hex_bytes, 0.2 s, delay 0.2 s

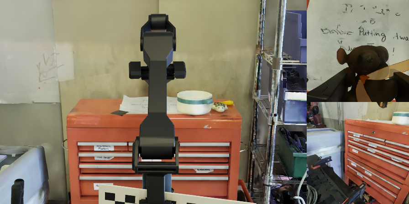R 9 285 1314, -5 80 60, 100 1 8, 34. Camera 386, 0 26 97, 100 0 0

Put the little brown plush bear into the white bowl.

7F7A2880E7567F0900FFF
